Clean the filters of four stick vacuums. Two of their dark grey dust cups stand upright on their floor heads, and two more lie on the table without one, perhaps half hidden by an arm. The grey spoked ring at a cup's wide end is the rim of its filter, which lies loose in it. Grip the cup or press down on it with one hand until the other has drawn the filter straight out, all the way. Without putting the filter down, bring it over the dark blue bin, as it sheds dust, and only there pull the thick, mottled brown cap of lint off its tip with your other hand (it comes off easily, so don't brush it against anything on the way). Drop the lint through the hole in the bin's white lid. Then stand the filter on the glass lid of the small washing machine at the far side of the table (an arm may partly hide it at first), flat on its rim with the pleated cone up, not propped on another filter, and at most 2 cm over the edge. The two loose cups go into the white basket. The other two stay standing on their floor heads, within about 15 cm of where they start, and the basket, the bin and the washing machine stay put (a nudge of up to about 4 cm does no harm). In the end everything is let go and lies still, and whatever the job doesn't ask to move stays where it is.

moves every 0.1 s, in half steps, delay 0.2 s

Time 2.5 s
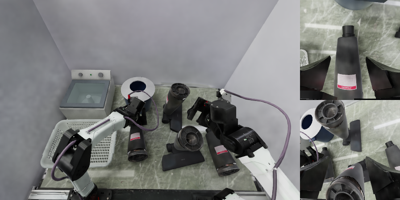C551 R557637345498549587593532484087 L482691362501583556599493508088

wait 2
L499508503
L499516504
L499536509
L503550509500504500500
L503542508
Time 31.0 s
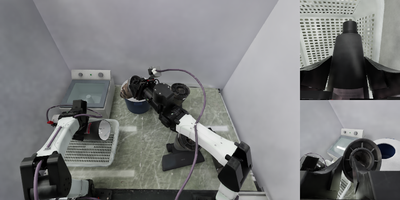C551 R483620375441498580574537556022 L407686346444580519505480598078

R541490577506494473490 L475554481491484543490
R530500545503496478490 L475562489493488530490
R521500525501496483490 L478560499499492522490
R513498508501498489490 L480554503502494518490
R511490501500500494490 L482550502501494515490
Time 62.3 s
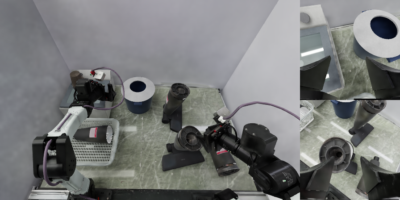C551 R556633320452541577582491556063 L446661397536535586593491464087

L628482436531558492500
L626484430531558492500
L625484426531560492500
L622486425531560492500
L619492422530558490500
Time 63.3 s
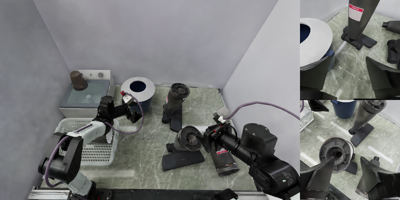C551 R556633320452541577582491556063 L495671370589514543543497410087

L600532407522556490500
L596534404524554490500
L593540401522554490500
L590542398521552489500
L582540400521550489500
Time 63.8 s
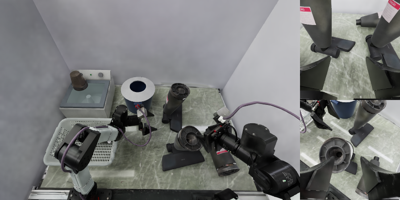C551 R556633320452541577582491556063 L516681353599507511510504401087

L575538403523548486500
L561528418521540487500
L549520433521534487500
L534502457517524488500
L523490475515516489500
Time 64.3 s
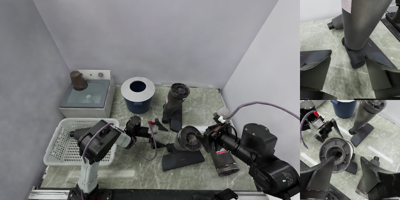C551 R556633320452541577582491556063 L531692334598503482482511402087

L513486489511510490500
L505488496508504493500
L502492499505502496500
L502492499
L500494500
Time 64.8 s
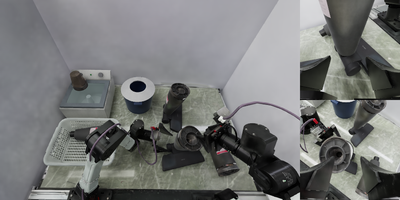C551 R556633320452541577582491556063 L533692331597500476476517404087

L500494500
L501494502
L500494500
L501494502
L501494502
L501496502
L503496501
L502496499
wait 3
R497504505499500503500 L511500502
R494508508497500505500 L524500502504500499500
R489514516497500510500 L548502499
R486520522498500511500 L561510494
R487522519498500511500 L551522493497496503500
R487536517494498508500 L542532499494494506500
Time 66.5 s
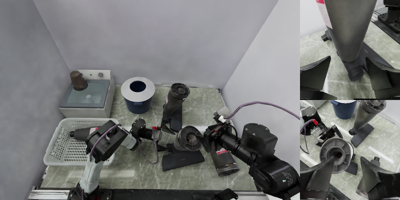C551 R556632320451540578582492556063 L538688331596498473474523406087

R489538516494498506500 L533534504492492509500
R491540516496498506500 L534528507492492507500
R494536513495500504500 L527526506492492507500
R496536512 L520530504492492507500
R498534511 L513532502492492509500
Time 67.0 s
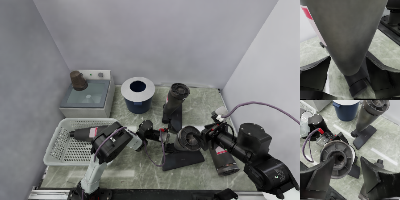C551 R553635322449539577582495557063 L546688329596497472473525407087

R498538511 L511530507492492509500
R498540511 L513528506492494507500
R497536510 L511526507494494506500
R497534510 L506526506494494506500
R498532507 L504528505492494507500
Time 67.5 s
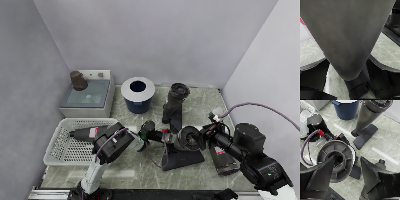C551 R553639324449539577582496557063 L548688328596498472474525407087

R500530506 L502528506492494507500
R500526506 L502528506492494507500
R501522504 L502528506492494507500
R501520504 L501526504492496507500
R501522502 L501518502496498506500
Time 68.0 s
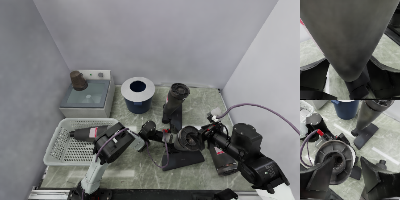C551 R553640324449539577582496557063 L549689328596498473475524406087

R501522502 L500508500
R501520502
R501510502
L500496500
L500494500
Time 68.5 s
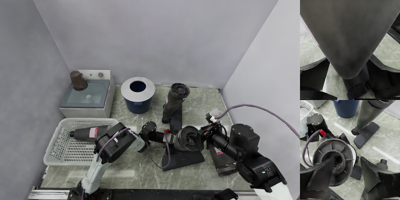C551 R553643325449541576582497557063 L549692329597501475475520405087

L500494500
L500496500
L501496502
L501496502
L501496502
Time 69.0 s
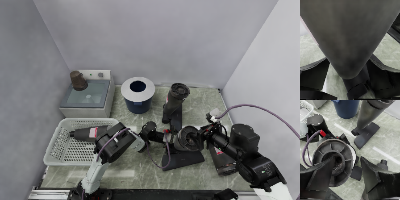C551 R553643325449540576582497557063 L549692329597501475475521405087

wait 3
R499502498500500500460 L500498500499500498465
R499502498500500500460 L500498500499500498465
R500500500500500500460 L500498500499500498474
R500500500500500500474 L499498498500500500481
R500500500500500500476 L499498498500500500481
R500500500500500500476 L499498498500500500481
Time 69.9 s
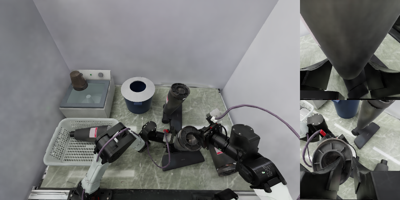C551 R553643325449540576582498557024 L549692329597500475476521405072

R500500500500500500477
R500492500
R501484497
R502460493
R502438489
R502404482
R503386478
R506382473
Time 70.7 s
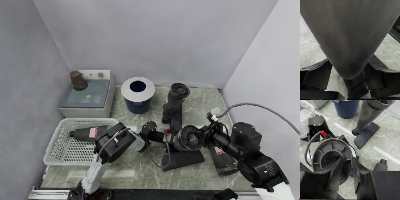C551 R553638324449540576582498557024 L549692329597500475476521405072

R507388472
R506398468
R506404466493500498490
R500418481493502498490
R494432496494502500490
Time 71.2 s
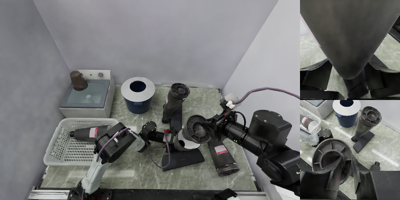C551 R553616322448537577582497557024 L549692329597500475476521405072

R477456531492506503490
R462470562491508505490
R444484597494512508490 L500498500500500500516
R435484619498516513490 L500498500500500500516
R429484634506520517490 L500498500500500500515
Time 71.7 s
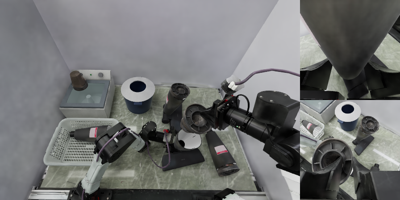C551 R549606328448539576583501556024 L549692329597500475476521405072

R426470643513522521490
R423464646521522525490 L486498503
R419460648524522526490 L473500507
R418464646526524527490 L442498515
R416462645529524528490 L417490524
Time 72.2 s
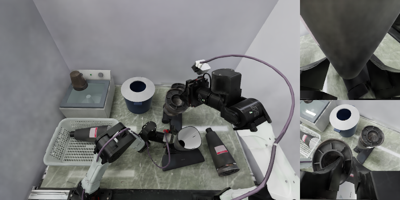C551 R533614357455542579588508546024 L548693328597501475475520405087

R418466644532524531490 L403466552504494494500
R420466643532524533490 L405442568508490493500
R422466638535524535490 L412420583514484491500
R423462634537524536490 L414410588516480492500
R433458609537522534490 L407422595513474496500
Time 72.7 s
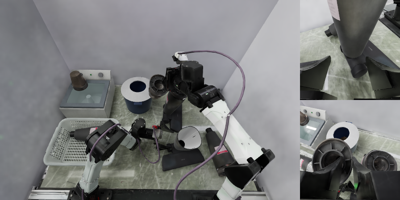C551 R519621382461534586592514537024 L534689336598500481482522404087

R443450589534518533490 L402438598511470496500
R463440559530514528490 L399452600509466497500
R475428538529512524490 L399456600509464497500
R487424517525508519490 L396454598512462498500
R489426506522506516490 L395448601516462497500
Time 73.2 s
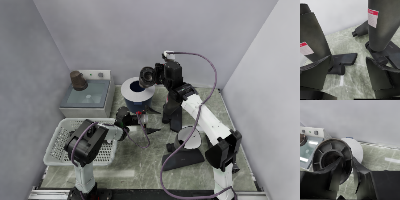C551 R509628402466521592593522529024 L517671355600494501503534406087

R489434499517504513490 L394442605518460496500
R490442497514502510490 L394438610520456495500
R490448495513502508490 L395430614521456495500
R490452497513502508490 L397422613523454494500
R490460497511502507490 L404414617525456492500
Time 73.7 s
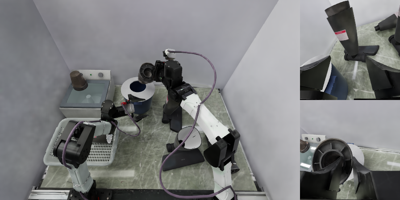C551 R508624404468514594593525528024 L496661374596490525527543414087

R493472498508502504490 L411410617525458492500
R498484501 L430420606521464493500
L442440596517468494500
R503512503 L459476577507476496500
R501514502 L467504566499480496500
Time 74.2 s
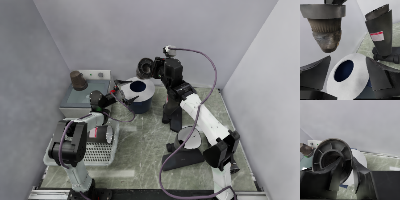C551 R507617403468507595592526529024 L483641391588478541546557432087

R500512500 L473522551493484498500
R502508499 L476526542493488498500
R502508499 L477524537494490500500
R502510499 L478522535494490500500
R502508499 L478522535494490500500
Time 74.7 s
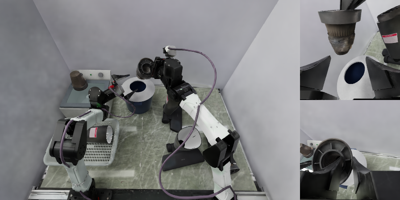C551 R507618403469508595592526528024 L481639394586476545550557435087

R502508499 L480522534494490500500
R502508499 L482520529494492500500
R500508500 L487516519496494499500
R502508499 L496508508
R502508499
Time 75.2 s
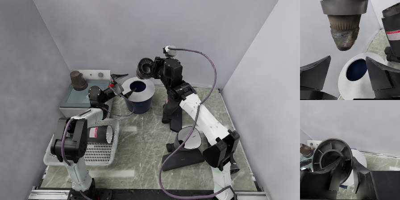C551 R507618403469508595592526528024 L479641398584477549553556436087

R500508500 L504494499
L503494497
L503496497
L503498497
L503498497
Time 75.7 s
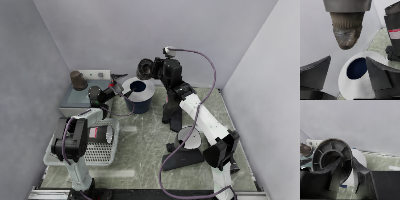C551 R507619403469509595592526528024 L478642399583477550554555436087

L503498497
L503498497
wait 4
R500496500 L508498506502504499500
L515498512503504497500
L532496527504508494500
L546496537504510492500
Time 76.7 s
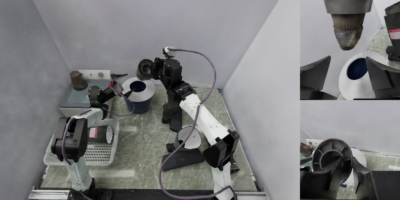C551 R507619403469509595593526528024 L478641400583476550554556437087

L560490541500508494500
L570484538498506494500
L563480531496502495500
L555486530493500498500
L535502528489496499500
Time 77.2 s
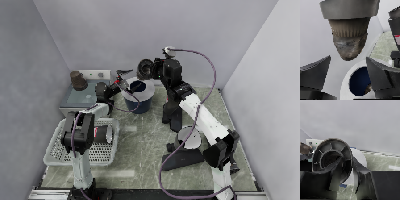C551 R507619403469509595593526528024 L488637407585471543552559438087

L524514526487496500500
L511518521489496499500
L508518516492496501500
L502516512492496501500
L503514509494498500500
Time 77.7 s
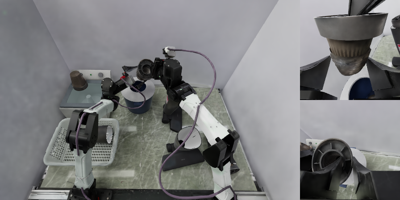C551 R507619403469509595593526528024 L493635409585471544552557437087

L503512508494498500500
L502510506
L502510506494498502460
L501508504496498501460
L503504503498500501460
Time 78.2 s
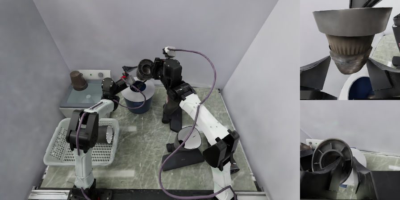C551 R507619403469509595592526528024 L493637410584472545553556436077

L501502502500500500470
L499502503500500500471
L498502501500500500471
L496508506
L494516508
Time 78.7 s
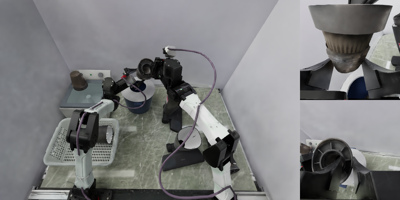C551 R507619403469509595593525528024 L494637410585472546553555436065

L487536519
L482554527
R499496496 L474568534
R498490494 L465576539
R496484493502496506490 L463556529
R496484495504498505490 L472518512494498496490
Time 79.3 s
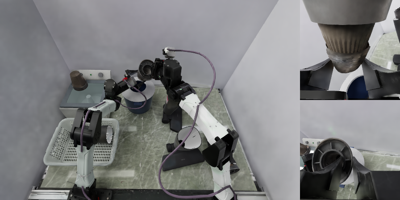C551 R508621404470511595593524527023 L494644414585472545552556436065

R498484494 L486484496495500491490
R501486496 L491480492484496484490
R501486496 L489486493473492477490
R503490495 L489492491464490470490
R503492495 L489496487459490467490
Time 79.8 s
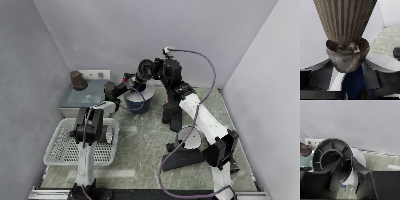C551 R507621404469510595593525528023 L490654419583475550555550433065

R503496495 L487500486459490465490
R503498495 L490500484461492465490
L496494482471496472490
R500506500 L499494479477500476490
R498508501 L501494478483504480490
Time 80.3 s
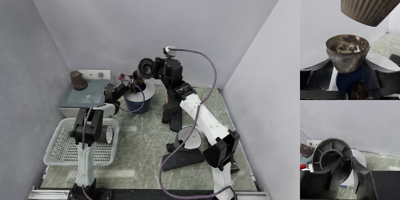C551 R507619403469508595592526528023 L486657421572474564569524432065

R499508503 L501496478483504482490
R499508503 L503496478486506484490
R499508503 L499498479489504485490
R499508503 L499498479489504487490
R499508503 L499496479492506490490
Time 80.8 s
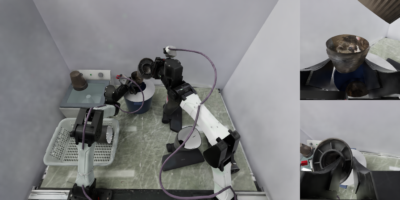C551 R507618403469508595592526528023 L485659421568474569573510432065

R499508503 L502496480495506491490
R501508502 L502496480496506495490
R499506503 L504494480498506494490
R499506503 L504494482499506496524
R499506503 L504494482499506496524
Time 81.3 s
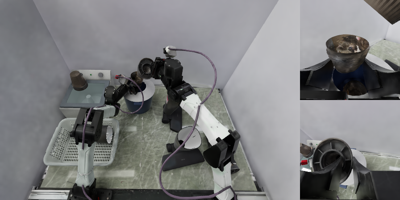C551 R507618403469508595592526528023 L485660421567474570573505432065

R501506502 L505494484499506498522
R499506503 L504494486
R501506502 L504494488
R501506502 L505494490
R500506500 L506492492
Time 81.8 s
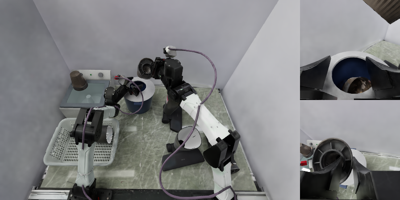C551 R507618403469508595592526528023 L484660420566473570573503432087

R501506502 L504492494
R501506502 L501490497
R500506500 L499490498
R498506501 L498490501
R500506500 L498490501
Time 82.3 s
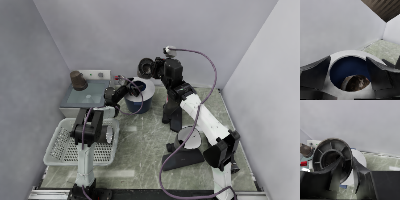C551 R507618403469508595592526528023 L485660418568474569571503430087

R500506500 L498490501
R500504500 L498490501
R498506501 L498490501
R498504501 L498490501
R500504500 L498492501
R498504501 L498492501
L498494501
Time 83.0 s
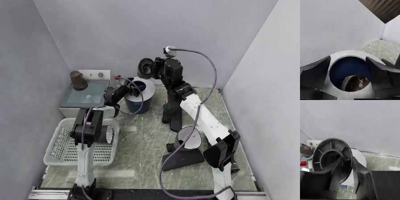C551 R507619403469508595592526528023 L485660418568474568571503430087

L500496500
L500496500
hold
hold
hold
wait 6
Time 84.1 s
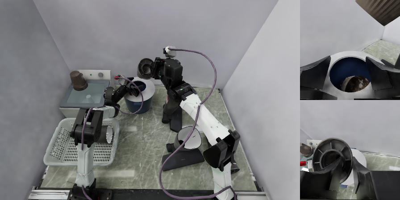C551 R507619403469508595592526528023 L485659418568473568571503430087

R499500503498498507490 L498494494494500496500
R497500505496498514490 L497488486491502492500
R491494511491494537490 L490470465479506482500
R489490516489490556490 L485458450470508472500
R485482524485486579490 L482440434459512461500
R486468528485484594490 L477428432453514455500
R492458532482482603490 L470424436447512448500
R491456530482480608490 L464426445442512446500
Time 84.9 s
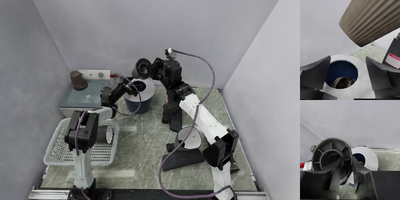C551 R503620404462508592582549530023 L485648409568471567567487427087

R489454525480476610490 L462428456441510444500
R488452521480472610490 L463432464438508443500
R489448518480470610490 L463434479439506438500
R495446516482470608490 L465434489439504438500
R502448512484472596490 L467434507440502436500
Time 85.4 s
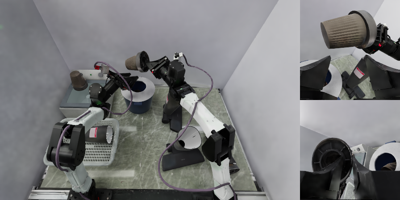C551 R500618409453496588537590524023 L481624396564465568551453428087

R506448506488474584490 L468428524445498436500
R511450502494480563490 L470430536453496442500
R515454501497486547490 L475438538460494450500
R519460500502492531490 L482466534466496463500
R522464501505496520490 L487486532472496474500
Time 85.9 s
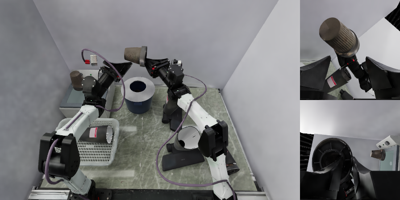C551 R497616412446483583488599513023 L477606394553462576527423442087

R522470501506500513490 L492504526480496484500
R522474503507500508490 L495510523486498490500
R523478505506502506490 L498510518490498495500
R520480504506502504490 L497508516493498498500
R514486504 L499508515493498498500
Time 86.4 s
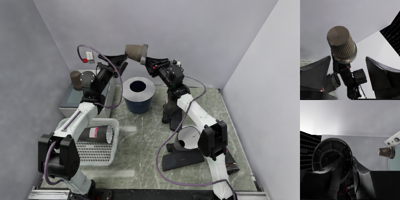C551 R497613411446479581479597511023 L474601396547463580516414451087

R504492499 L499508515494498500500
R497494497 L501508515
R494496496 L500510513
R495498497 L502514512
R495498497 L501518510
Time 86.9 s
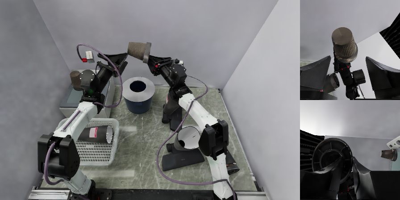C551 R500611412447476582477596513023 L474600397546464581516413452087

R497498499 L501516510
L501514508
L503512508
L501506504
hold
